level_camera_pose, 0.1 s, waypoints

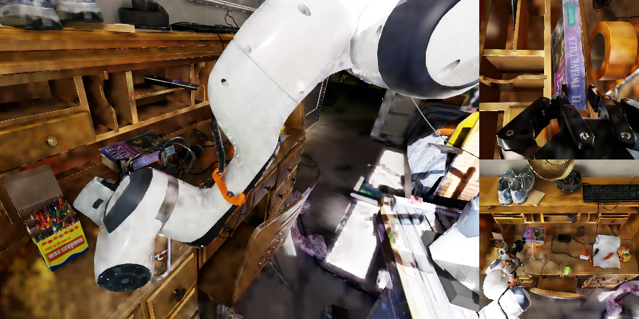R -266 336 524, -37 4 93, 1 100 -3, 30. Camera 445, 3 48 88, 100 -7 0
R433584381463504593501600497030

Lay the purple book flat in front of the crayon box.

R434584381463503593501600497000
